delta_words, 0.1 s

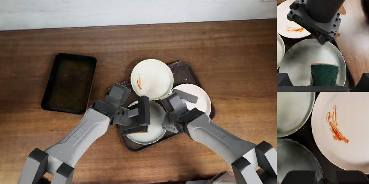R 121 898 201, -9 94 33, 94 19 -28, 4. L -4 850 197, 64 77 0, 4 -4 -100, 43. Camera 926, 1 93 36, 100 -1 0

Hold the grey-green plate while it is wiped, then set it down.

R right 2 down 1 near 2 tipnear 1 tipright 1 close 4 L right 19 down 24 away 7 tipaway 2 ccw 2 tipleft 1 close 43
